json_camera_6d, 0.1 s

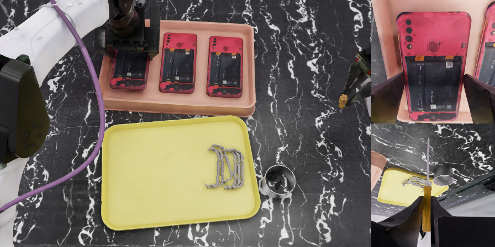R 292 -47 641, -16 53 83, 55 75 -37, 10. L -120 -158 801, 1 5 100, 100 3 -1, 81. Camera 710, 0 -44 -90
{"right": {"position": [0.292, -0.047, 0.641], "rotation": [0.821, -0.392, 0.415, 0.547, 0.749, -0.374], "gripper": 0.010}, "left": {"position": [-0.120, -0.158, 0.801], "rotation": [0.035, -0.998, 0.050, 0.999, 0.034, -0.010], "gripper": 0.081}}

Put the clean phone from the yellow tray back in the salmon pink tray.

{"right": {"position": [0.280, -0.045, 0.641], "rotation": [0.808, -0.431, 0.402, 0.573, 0.734, -0.365], "gripper": 0.000}, "left": {"position": [-0.118, -0.152, 0.825], "rotation": [0.028, -0.999, 0.042, 1.000, 0.027, -0.012], "gripper": 0.062}}
